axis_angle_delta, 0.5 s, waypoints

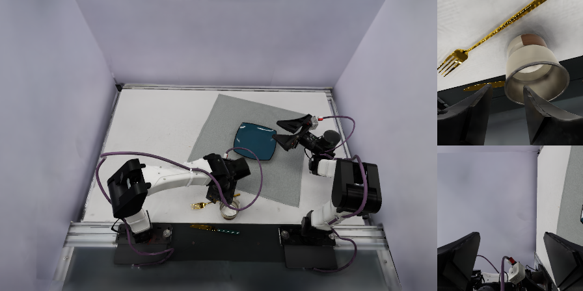R 356 -200 201, 68 73 -1, 0 -2 -100, 81. L 106 19 93, 11 -10 -99, -25 -97 7, 37. Camera -178 33 962, 52 0 -86, 1 -100 1

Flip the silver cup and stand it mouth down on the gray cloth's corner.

right gripper: 8.2
left position: -0.1 0.3 -1.8; rotation: 0.95 0.32 -0.02 3.4; gripper: 3.6
